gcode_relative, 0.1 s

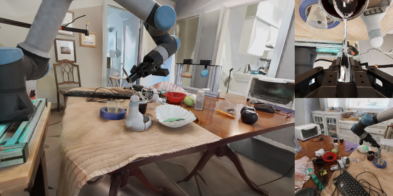R 418 -135 174, -79 -24 -56, 26 -97 4, 13. Camera 200 -677 237, 46 86 -23, 89 -46 8

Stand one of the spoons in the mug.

G91 G1 X0.8 Y0.1 Z-2.9 A0.0 B0.0 C0.0 S0.2
